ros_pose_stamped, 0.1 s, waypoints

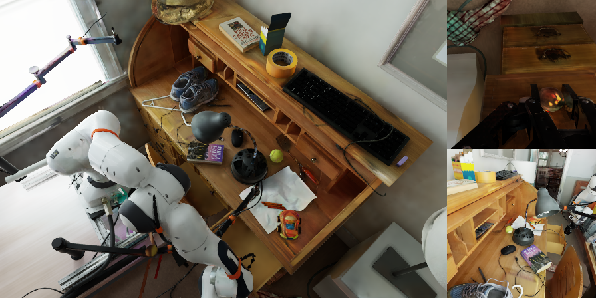R 206 -602 65, 43 8 -90, -8 100 6, 31. Camera 85 -674 1446, 28 42 -86, 83 -56 0
pose: {position: {x: 0.2059, y: -0.6023, z: 0.0654}, orientation: {x: -0.032, y: 0.973, z: 0.036, w: 0.224}}
gripper: {position: 0.0315}

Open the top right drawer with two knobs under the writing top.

pose: {position: {x: 0.1633, y: -0.6070, z: 0.0674}, orientation: {x: -0.043, y: 0.977, z: 0.029, w: 0.205}}
gripper: {position: 0.0000}
